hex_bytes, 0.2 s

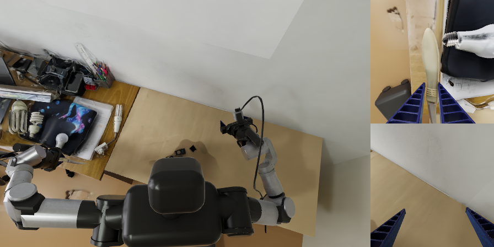R 242 1101 440, -27 58 77, 94 0 33, 103. L -671 1194 238, -7 98 20, 26 -18 95, 24. Camera 1299, 0 94 35, 100 0 0

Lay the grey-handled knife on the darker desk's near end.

8008008008008008000008357DA8007E87ED826EA4
